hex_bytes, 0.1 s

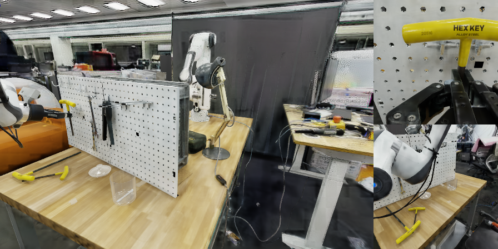R -589 251 893, 52 28 81, 84 1 -54, 9. Camera 473, 1 31 95, 100 -2 0

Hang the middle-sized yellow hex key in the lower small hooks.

80D801843800800800FFF
